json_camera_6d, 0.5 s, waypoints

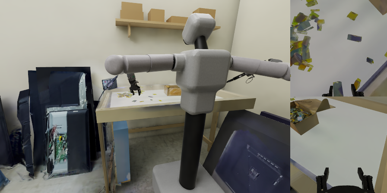R 798 -145 1143, -54 40 74, 74 -18 65, 70. L -74 -25 1017, 19 79 59, 90 10 -43, 47. Camera 314, 0 -96 -27
{"right": {"position": [0.798, -0.145, 1.143], "rotation": [-0.396, -0.897, 0.197, 0.740, -0.184, 0.647], "gripper": 0.070}, "left": {"position": [-0.074, -0.025, 1.017], "rotation": [0.396, -0.607, 0.689, 0.899, 0.103, -0.426], "gripper": 0.047}}

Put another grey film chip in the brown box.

{"right": {"position": [0.798, -0.145, 1.143], "rotation": [-0.396, -0.897, 0.197, 0.740, -0.184, 0.647], "gripper": 0.070}, "left": {"position": [-0.099, -0.012, 0.994], "rotation": [0.338, -0.595, 0.730, 0.932, 0.102, -0.348], "gripper": 0.048}}
